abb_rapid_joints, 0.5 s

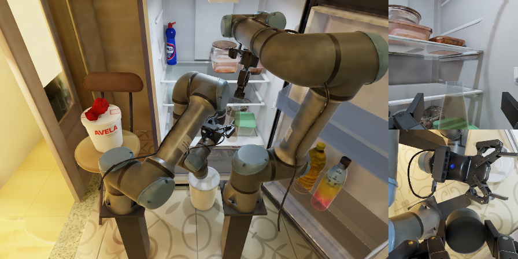R joints -82 -79 -103 -108 108 -60, 319 -240 410, -36 25 -90, 82 -38 -44, 46. L joints -125 -155 -122 113 90 -4, 382 -208 237, 78 -56 28, -59 -80 4, 88. Camera -567 -10 878, 80 -3 -60, -3 -100 2
T_ROB_R: MoveAbsJ [-82.3,-78.6,-103.4,-108.0,107.8,-60.3], vmax, fine, tool0;
T_ROB_R: g_MoveTo 46.1;
T_ROB_L: MoveAbsJ [-125.3,-155.1,-122.1,113.4,89.7,-3.7], vmax, fine, tool0;
T_ROB_L: g_MoveTo 87.6;

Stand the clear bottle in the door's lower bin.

T_ROB_R: MoveAbsJ [-80.3,-72.9,-106.7,-105.6,103.6,-60.7], vmax, fine, tool0;
T_ROB_R: g_MoveTo 5.5;
T_ROB_L: MoveAbsJ [-125.3,-153.3,-123.2,104.5,90.1,-2.9], vmax, fine, tool0;
